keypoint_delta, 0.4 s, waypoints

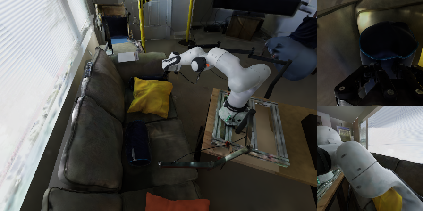R 54 1027 1328, -31 94 15, -3 15 -99, 26. Camera 1360, 0 75 67, 100 0 0

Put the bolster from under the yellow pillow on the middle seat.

R463398492487502470489493521
